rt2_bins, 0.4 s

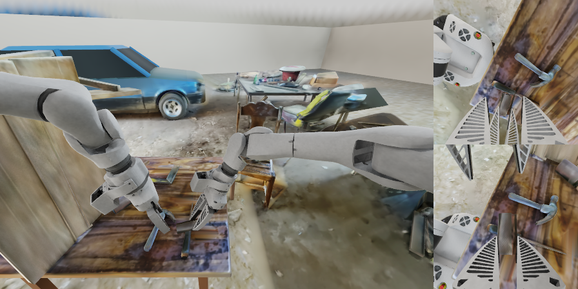R 459 101 103, -15 47 -87, 94 33 1, 36. L 405 195 188, 13 -22 -97, 86 50 0, 69. Base. Camera 48 25 667, 87 0 -50, 0 -100 0

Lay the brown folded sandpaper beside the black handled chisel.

0 133 120 126 130 128 82 255 127 131 134 128 127 128 105 128 128 128
